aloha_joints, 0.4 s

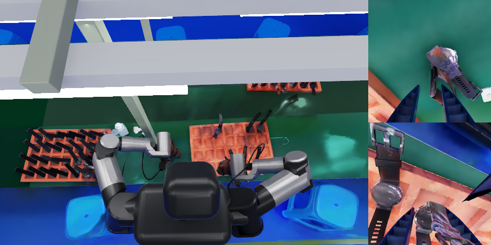R joints -56 -77 98 -131 148 -50 -25, 218 -241 46, 13 6 -99, -44 90 0, 43. L joints -74 43 -93 -105 -117 -58 27, 307 59 52, 6 -10 -99, 40 91 -7, 32. Camera 28 -13 1344, 35 0 -94, -2 -100 -1
[-1.293, 0.746, -1.621, -1.829, -2.046, -1.015, 0.464, 0.31, -0.971, -1.344, 1.716, -2.288, 2.583, -0.880, -0.434, 0.42]

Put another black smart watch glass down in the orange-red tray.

[-1.271, 0.729, -1.635, -1.810, -2.083, -1.001, 0.451, 0.00, -0.957, -1.327, 1.719, -2.265, 2.598, -0.871, -0.429, 0.01]
